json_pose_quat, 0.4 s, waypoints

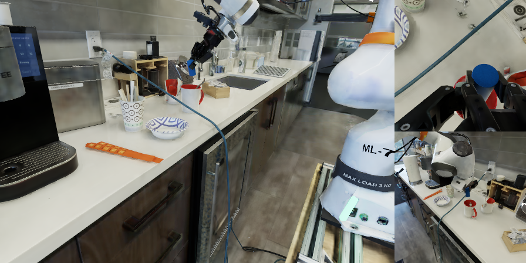R 641 -178 210, 47 39 -79, 81 -55 21, 29. Camera 87 641 336, 48 -78 -40, -84 -54 5
{"arm": {"position": [0.641, -0.178, 0.210], "rotation": [0.055, -0.821, -0.470, -0.320], "gripper": 0.029}}

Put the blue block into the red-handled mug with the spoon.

{"arm": {"position": [0.667, -0.210, 0.187], "rotation": [0.164, -0.837, -0.350, -0.387], "gripper": 0.001}}
